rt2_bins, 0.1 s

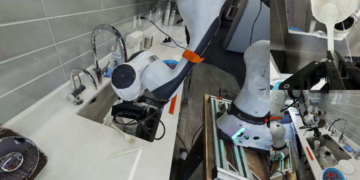R 482 74 230, 12 -61 -79, 98 21 -1, 10. Camera 302 552 685, 28 -75 -60, -92 -39 6

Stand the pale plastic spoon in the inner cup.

0 127 130 120 128 128 128 254
